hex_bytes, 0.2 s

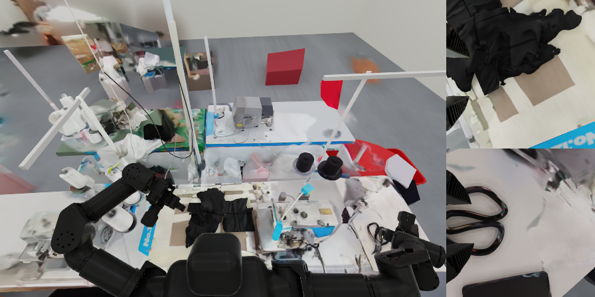R 795 1042 303, 33 85 41, 87 -9 -49, 47. L -246 865 387, 10 98 18, -88 0 48, 47. Camera 1123, -2 75 66, 100 3 0

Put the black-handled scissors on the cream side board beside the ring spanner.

7F98285E48027587F980D8008008008008008007F1
